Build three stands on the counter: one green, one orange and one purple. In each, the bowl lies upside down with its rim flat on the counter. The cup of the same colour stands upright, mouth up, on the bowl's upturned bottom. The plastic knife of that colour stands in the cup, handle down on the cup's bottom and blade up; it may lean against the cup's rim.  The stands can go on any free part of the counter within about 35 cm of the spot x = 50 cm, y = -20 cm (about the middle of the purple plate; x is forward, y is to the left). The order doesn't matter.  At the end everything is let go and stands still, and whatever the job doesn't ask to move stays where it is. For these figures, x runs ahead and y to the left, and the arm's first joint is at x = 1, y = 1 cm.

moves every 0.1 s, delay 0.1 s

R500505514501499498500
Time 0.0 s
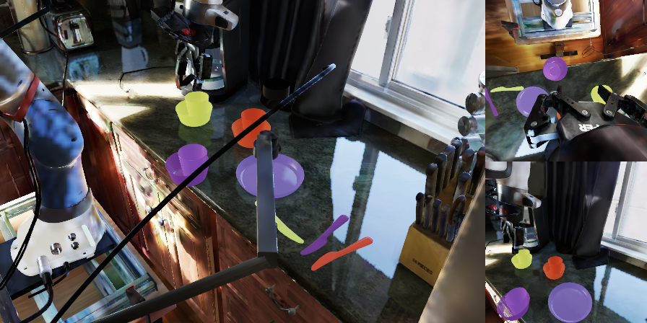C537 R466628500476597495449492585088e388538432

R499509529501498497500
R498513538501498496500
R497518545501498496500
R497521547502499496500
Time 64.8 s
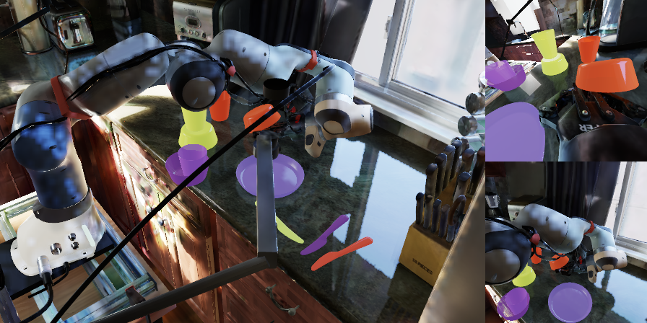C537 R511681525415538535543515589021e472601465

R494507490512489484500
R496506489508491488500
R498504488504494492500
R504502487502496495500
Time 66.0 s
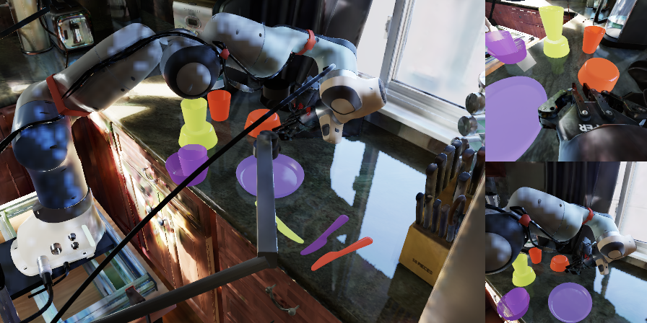C537 R524676520426559531538498593028e470592465

R473456506505483476513
R465462507505482477525
R460466507505481477516
R457471508504481478526
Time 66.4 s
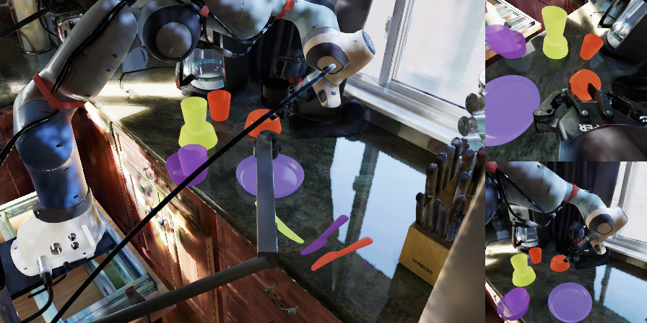C537 R522662527438574526523486596049e459574467

R455474509504480478519
R453479510503479478523
R452483512502478477514
R451489513501478478517
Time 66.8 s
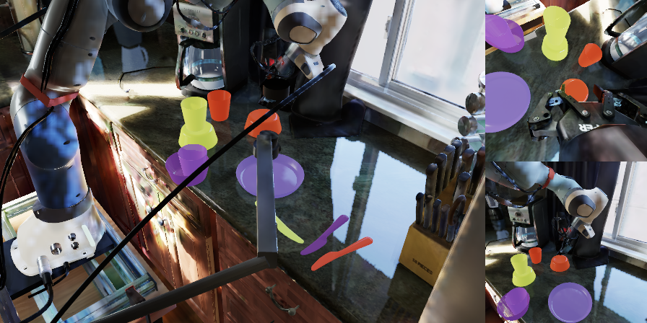C537 R514653535450584521504478598076e445560468

R451493514501477478508
R452500515500476478500
R454505514500476478500
R456511514499475479500
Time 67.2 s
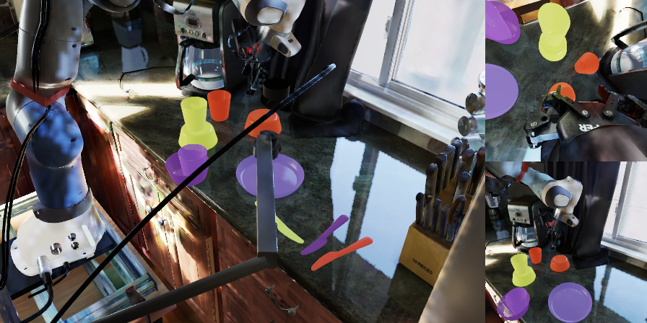C537 R502651545465593514482478596088e433551467

R458515513498475479500
R462518510497476480500
R468519507497478482500
R474516503497480485500
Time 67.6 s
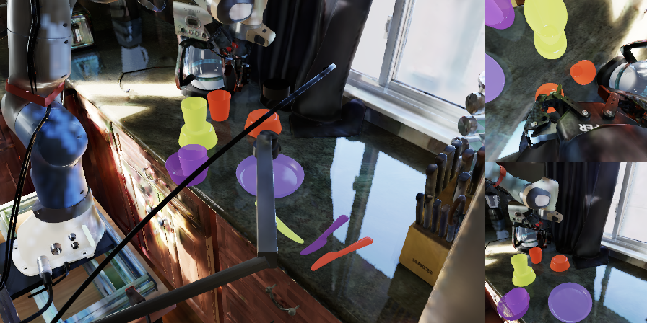C537 R491655553480598508460485590088e425547468

R483510497497485489500
R487508495497487490500
R490507495498489491500
R489507496498489491500
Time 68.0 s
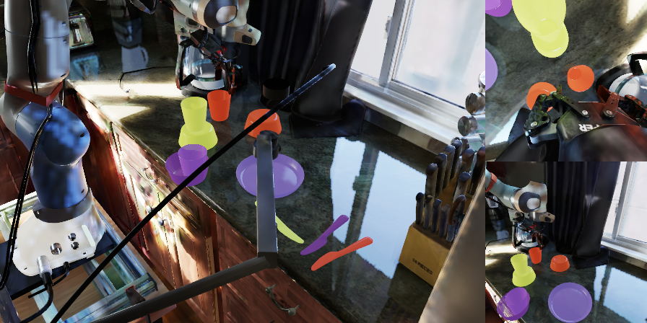C537 R486659556488599504449491586088e423547469

R488506496498490492500
R489505496498490493500
R489505496498491493500
R490505496498491493500
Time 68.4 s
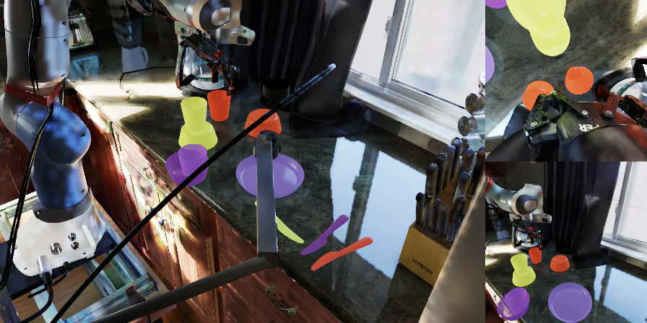C537 R485662557493600502444494582088e422547469

R490505497497491493500
R492503496498493494500
R494501495498494495500
R496500494499495496500
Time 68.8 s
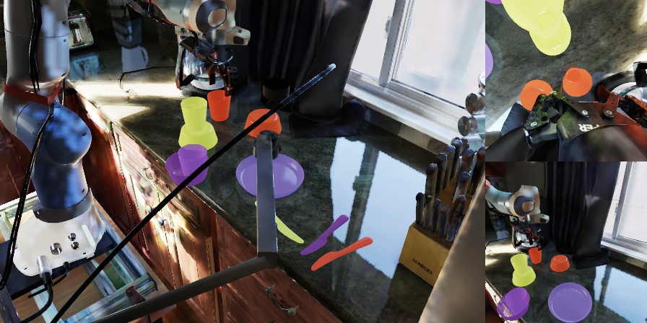C537 R483663558496600501441497580088e421547470

R497500493499495496500
R497500493499495496500
R496500493499495496500
R495499494499496497500
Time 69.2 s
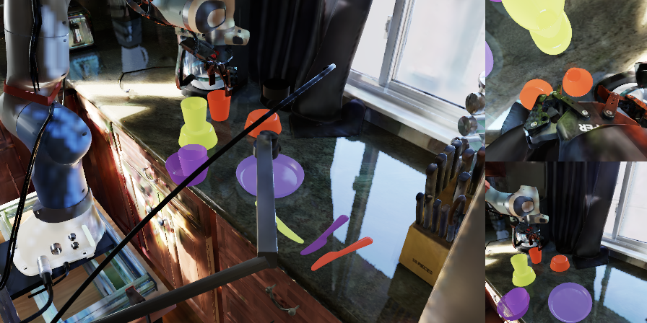C537 R483664558497600500439498579088e421547470

R495497495499497498500
R497496496
R499497498
hold
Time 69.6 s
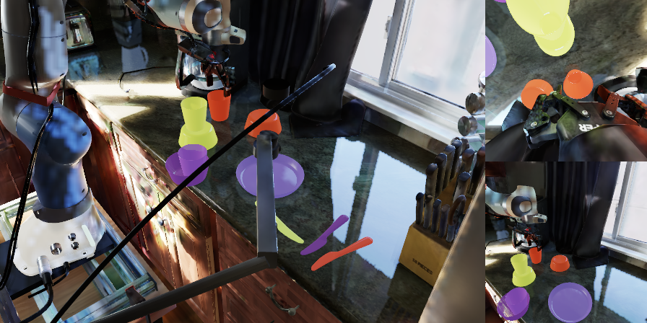C537 R482663557500600499437500578088e420546469

hold
R501502501
R501502501
R501502501
R501502501
R501502501
R501502501
R501502501
R501501501
R502501502
